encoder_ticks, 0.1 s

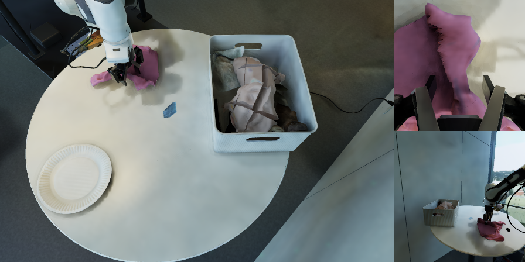R joints -5 -32 -15 -163 -12 131 -14, 316 -109 29, -2 0 -100, 7 -100 0, 67. Camera 904 -405 778, -30 35 -89, 75 67 1
1989,1681,1880,199,1916,3536,1889,67

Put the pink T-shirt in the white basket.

1989,1680,1878,188,1916,3553,1889,26
